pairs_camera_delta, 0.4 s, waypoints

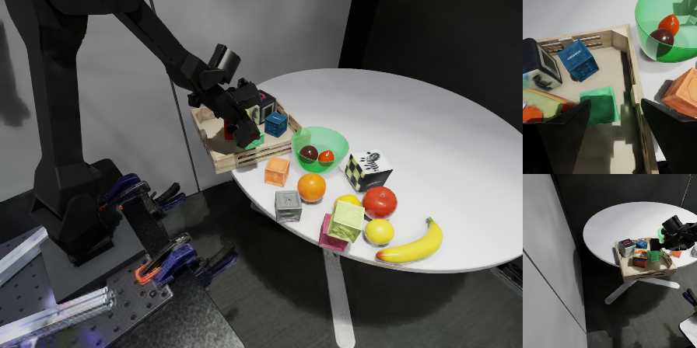R -24 -125 712, 54 32 78, 35 75 -56, 61. Camera 501, 0 -71 -70

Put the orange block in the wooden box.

position x=+41 y=+49 z=-40 rotation rx=-5.7 ry=+7.9 rz=+27.6 grip=+1
